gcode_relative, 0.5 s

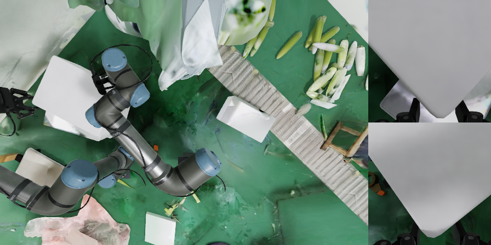R 514 90 651, -24 27 -93, 89 44 -10, 42. L 448 491 647, 5 -42 -91, -94 -34 10, 46. Camera 452 -213 1565, -10 0 -99, 1 -100 0

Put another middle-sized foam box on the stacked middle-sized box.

T1 G91 G1 X-3.3 Y13.7 Z0.7 A-0.2 B0.0 C1.3 S32.8
T2 G91 G1 X-10.7 Y13.1 Z0.6 A0.4 B-0.3 C0.6 S37.1
